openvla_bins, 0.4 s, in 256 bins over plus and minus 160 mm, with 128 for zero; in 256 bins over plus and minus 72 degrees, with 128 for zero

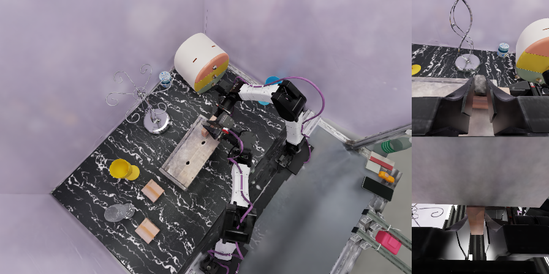R 29 -68 927, -60 79 -17, 80 57 -16, 21. L 5 -54 868, -84 -52 12, 54 -82 19, 22. Camera 1056, 1 -28 -96

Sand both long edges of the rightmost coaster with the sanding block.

128 128 128 128 128 128 0 146 110 135 127 133 147 0
